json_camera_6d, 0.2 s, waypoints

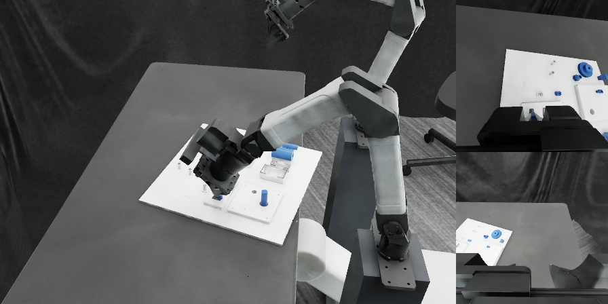R 130 -341 1440, -74 50 44, 10 -57 81, 74. L -25 101 1170, -47 37 80, 38 -73 57, 7. Camera 829, 0 -80 -61
{"right": {"position": [0.130, -0.341, 1.440], "rotation": [-0.663, -0.647, -0.376, 0.098, -0.573, 0.814], "gripper": 0.074}, "left": {"position": [-0.025, 0.101, 1.170], "rotation": [-0.792, -0.576, -0.202, 0.384, -0.727, 0.569], "gripper": 0.007}}

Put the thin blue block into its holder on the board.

{"right": {"position": [0.130, -0.341, 1.440], "rotation": [-0.663, -0.648, -0.376, 0.098, -0.573, 0.814], "gripper": 0.074}, "left": {"position": [-0.027, 0.104, 1.170], "rotation": [-0.794, -0.572, -0.206, 0.377, -0.729, 0.571], "gripper": 0.000}}
